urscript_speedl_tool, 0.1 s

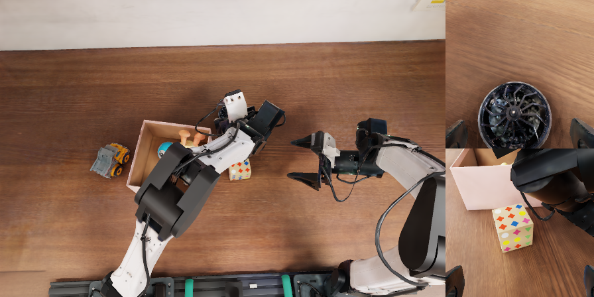R 176 671 235, -92 35 18, 20 1 98, 83. L 21 762 399, -31 65 70, 92 2 39, 75. Camera 788, 0 93 37, 100 0 0

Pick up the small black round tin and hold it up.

speedl(in_tool([0.000, 0.000, 0.000, 0.00, 0.00, 0.00]), a=5) # right
rq_move(24) # right
speedl(in_tool([0.000, 0.004, 0.000, 0.01, -0.02, 0.04]), a=5) # left
rq_move(63) # left
